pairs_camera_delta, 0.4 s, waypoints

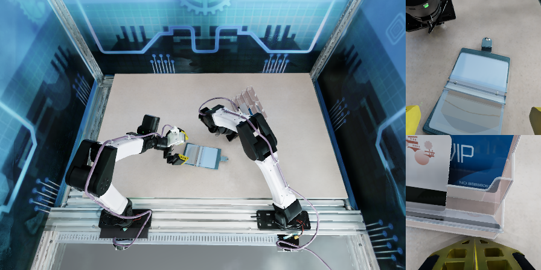R 174 -22 1093, 69 7 72, 42 77 -48, 0. L -71 55 967, 86 20 46, 7 86 -50, 93. Camera 953, -1 -50 -87

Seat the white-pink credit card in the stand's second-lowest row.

R: position x=+13 y=-5 z=+2 rotation rx=+1.4 ry=-1.7 rz=-1.4 | L: position x=+0 y=+0 z=+0 rotation rx=-0.1 ry=+0.2 rz=+0.0 grip=+1
